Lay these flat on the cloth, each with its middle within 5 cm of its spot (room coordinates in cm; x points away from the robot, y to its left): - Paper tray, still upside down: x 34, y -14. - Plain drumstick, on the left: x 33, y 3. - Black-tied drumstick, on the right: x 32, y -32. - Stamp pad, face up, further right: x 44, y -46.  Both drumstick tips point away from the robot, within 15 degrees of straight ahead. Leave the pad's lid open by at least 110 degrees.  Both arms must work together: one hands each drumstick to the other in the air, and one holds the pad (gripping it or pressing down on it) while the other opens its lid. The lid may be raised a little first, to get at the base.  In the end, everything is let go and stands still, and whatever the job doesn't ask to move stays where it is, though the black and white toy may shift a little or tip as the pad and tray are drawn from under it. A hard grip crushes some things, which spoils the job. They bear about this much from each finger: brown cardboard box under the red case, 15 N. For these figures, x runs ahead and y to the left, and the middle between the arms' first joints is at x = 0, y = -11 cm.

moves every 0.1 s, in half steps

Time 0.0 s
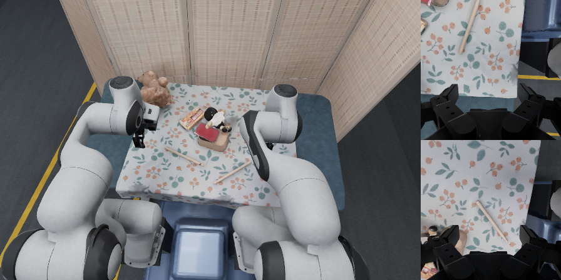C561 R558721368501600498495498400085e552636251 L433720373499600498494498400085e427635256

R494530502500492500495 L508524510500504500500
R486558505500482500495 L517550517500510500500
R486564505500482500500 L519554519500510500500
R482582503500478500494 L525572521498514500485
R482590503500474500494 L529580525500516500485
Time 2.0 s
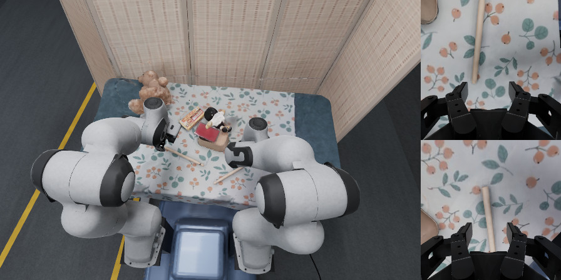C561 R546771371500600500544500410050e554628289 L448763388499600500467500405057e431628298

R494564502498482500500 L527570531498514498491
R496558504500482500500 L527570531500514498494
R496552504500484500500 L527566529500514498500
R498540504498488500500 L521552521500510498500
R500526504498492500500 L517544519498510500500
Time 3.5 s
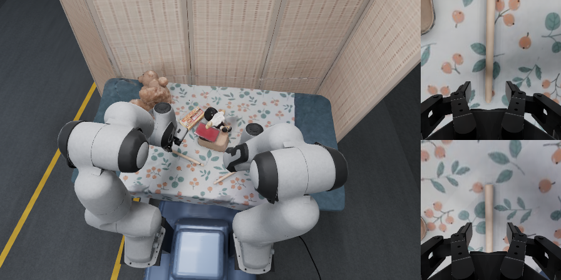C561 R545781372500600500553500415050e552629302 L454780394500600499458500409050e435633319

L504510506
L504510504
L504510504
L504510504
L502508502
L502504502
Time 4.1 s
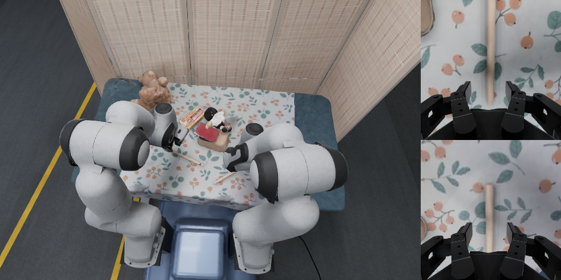C561 R545781372500600500553500415050e552629302 L455781395500600499457500410050e435633320

hold
hold
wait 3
R500522500500500500491 L508510490
R500546502500500500491 L515524479
R500562500498498500493 L513542481500498500490
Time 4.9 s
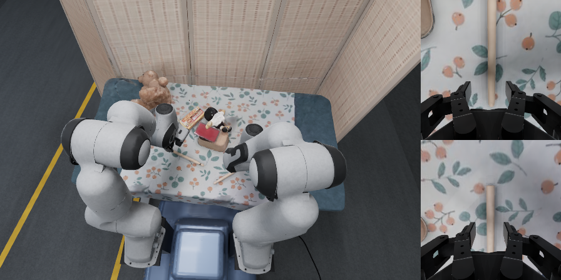C561 R545783372500600501553501415040e552630305 L456782395501600500456500410049e436634322

R500570498 L509556482500498500490
R500562500 L503558488500496502493
R498550504 L500554492
R496536506 L500544494500494502500
R496526508 L498532498500494500500
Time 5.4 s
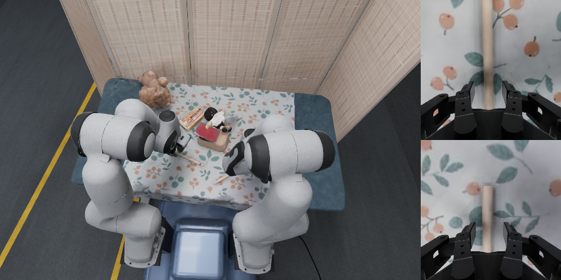C561 R545792371501600500554499416040e550633316 L457791392500600500454500411040e437637329

R496518506 L496522502500494500500
R496514506 L496516504500494500500
R496510504 L494510506500494500500
R496508502 L494508504500494502500
R496506502 L494506504500494502500
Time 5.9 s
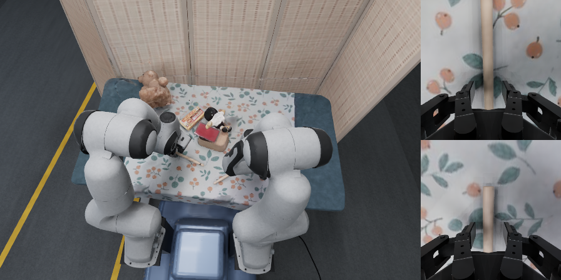C561 R545794372501600500554499416040e550634318 L457794392501600499454500411040e438639331

R496504502 L494504504500494502500
R494504502500502502460 L496504502502494500500
R494502502500500502460 L496504502502494500500
R496502500500500502463 L496504500
R500500500500500500473
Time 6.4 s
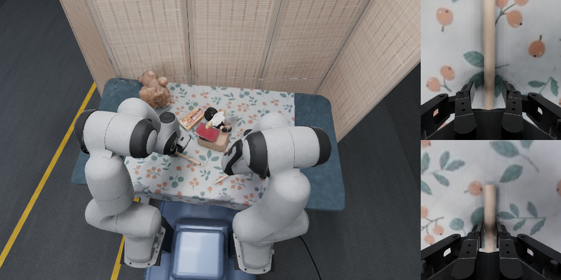C561 R545794372500600500554500416016e550635319 L457794393500600500456500410040e438639332

R502500500500500500482
R502500500500500500485
R502500500500500500485
R502500500500500500485
hold
